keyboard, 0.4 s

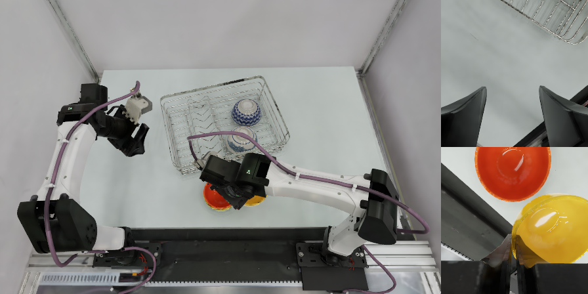R 22 790 303, -19 93 31, 66 -11 74, 5. L -280 748 466, 39 84 38, 71 -1 -70, 65. Camera 945, -3 86 51, 100 3 0

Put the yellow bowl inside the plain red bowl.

R> a28 r5 s5 q3 x5
